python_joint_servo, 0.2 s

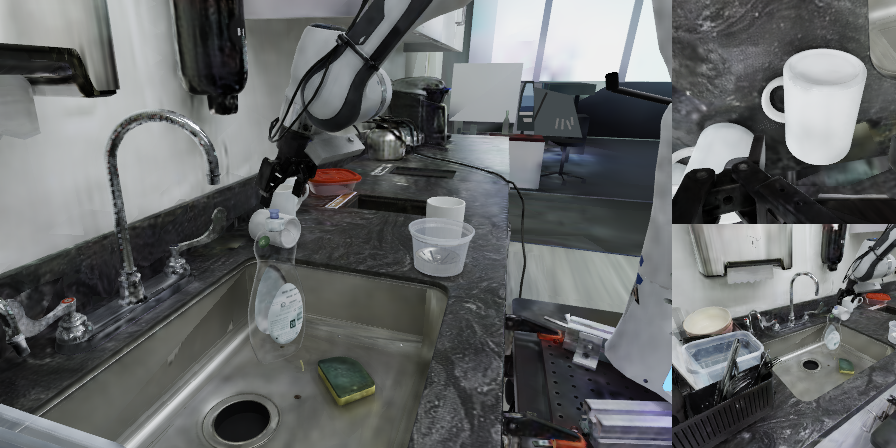R joints -3 19 -7 -121 0 161 6, 658 -119 241, 36 -10 -93, 29 96 0, 83. Camera 263 647 487, 32 -89 -33, -94 -34 0
arm.servo_j([-0.061, 0.327, -0.114, -2.116, -0.004, 2.818, 0.112])
arm.gripper.move(0.083)

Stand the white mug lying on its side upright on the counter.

arm.servo_j([-0.083, 0.363, -0.090, -2.082, 0.015, 2.822, 0.061])
arm.gripper.move(0.084)
